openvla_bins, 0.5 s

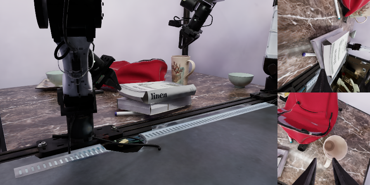R 201 -214 1119, -41 74 53, 54 -28 79, 39. L -66 -16 753, 60 56 57, 57 -80 19, 0. Camera 269, -1 -97 -25

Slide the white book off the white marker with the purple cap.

128 128 128 128 128 128 109 145 163 128 127 127 128 0
